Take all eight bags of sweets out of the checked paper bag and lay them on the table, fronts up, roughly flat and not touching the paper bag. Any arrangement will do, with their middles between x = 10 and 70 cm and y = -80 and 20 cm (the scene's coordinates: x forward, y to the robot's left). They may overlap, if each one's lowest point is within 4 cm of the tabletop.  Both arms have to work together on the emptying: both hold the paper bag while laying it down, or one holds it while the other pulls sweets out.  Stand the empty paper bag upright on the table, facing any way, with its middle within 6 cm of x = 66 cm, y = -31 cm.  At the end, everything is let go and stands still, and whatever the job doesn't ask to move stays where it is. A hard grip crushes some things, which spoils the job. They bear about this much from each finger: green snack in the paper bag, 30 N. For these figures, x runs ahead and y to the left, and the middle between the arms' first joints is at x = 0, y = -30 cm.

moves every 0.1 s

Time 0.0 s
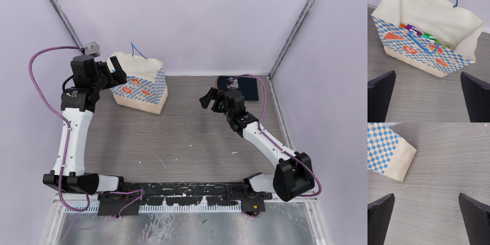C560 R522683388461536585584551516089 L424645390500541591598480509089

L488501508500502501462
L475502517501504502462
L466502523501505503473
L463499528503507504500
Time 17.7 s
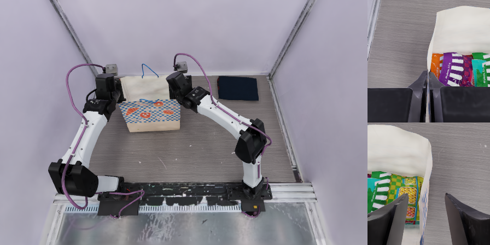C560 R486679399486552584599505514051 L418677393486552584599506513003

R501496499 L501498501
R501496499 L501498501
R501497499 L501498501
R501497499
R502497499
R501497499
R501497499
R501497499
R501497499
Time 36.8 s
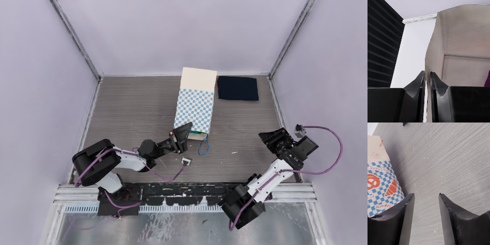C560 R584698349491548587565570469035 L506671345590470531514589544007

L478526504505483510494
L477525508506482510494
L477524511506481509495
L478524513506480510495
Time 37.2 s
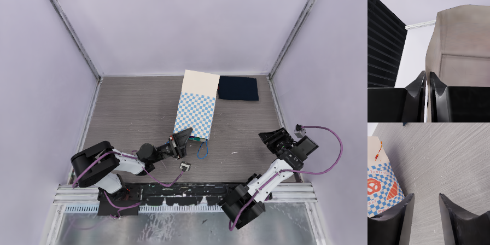C560 R584698349491548587565570469035 L506672340592471528513588546006

L479523516505480509495
L479524516505481509495
L480524516504482509496
L480524514504482509496
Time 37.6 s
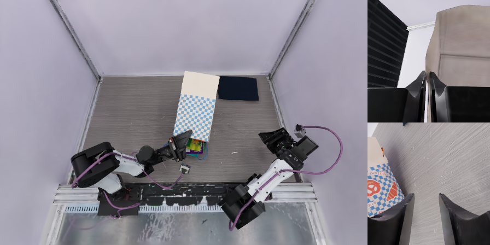C560 R584698349491548587565570469035 L505673338592471528513587548005

L480524515503482509496
L481524518503482509496
L481523521503482509496
L481522522503482509497
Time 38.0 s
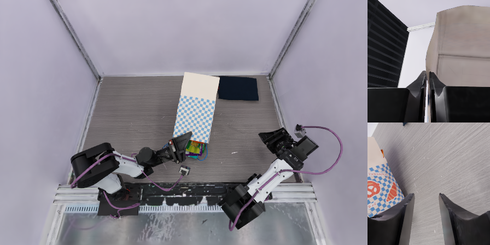C560 R584698349491548587565570469035 L505674337592472528512587548005

L481522522502482509497
L481522522502482509497
L481522522502482509497
L483521521502483508497
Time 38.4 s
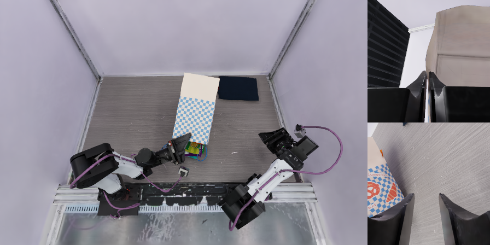C560 R584698349491548587565570469035 L504674335592472527512586549004

L485519524501483508497
L486518525501482507497
L488517525500483507497
L488517526499483507497
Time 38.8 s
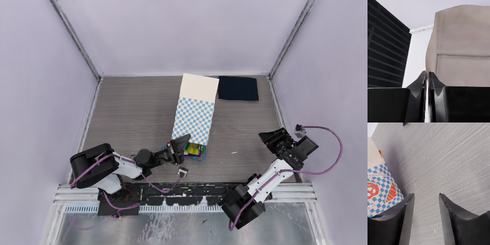C560 R584698349491548587565570469035 L504675335592473527510585551004

L489516526499484506497
L489516525498484506497
L490515524498484505497
L491514522498486505497
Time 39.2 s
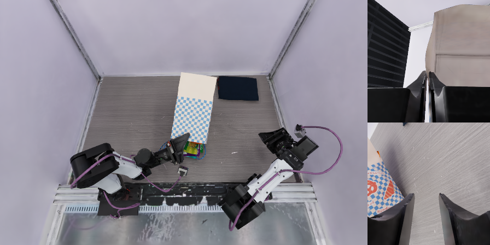C560 R584698349491548587565570469035 L503676337592474530507585553004

L492513519498488504497
L494511516497490504497
L495510512497492503498
L497509508497494503498
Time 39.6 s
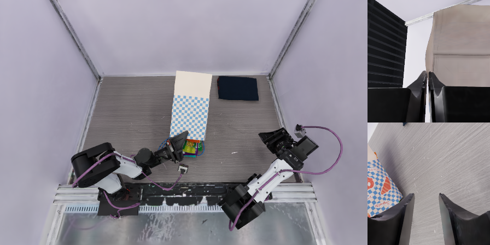C560 R584698349491548587565570469035 L501677339590475536503584553004

L498508507497496502498
L498508506497496502498
L499508506497496502498
L499508506497497502498
L505503515499501502498
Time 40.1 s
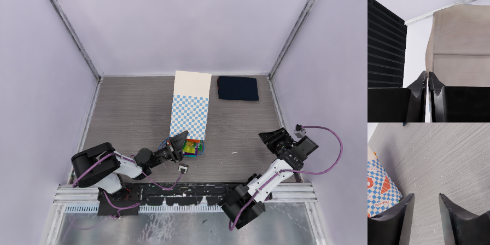C560 R584698349491548587565570469035 L501677340589475537502584554004

L512499524501505502498
L520495531503509502498
L529491527505514501498
L538491516506519502497
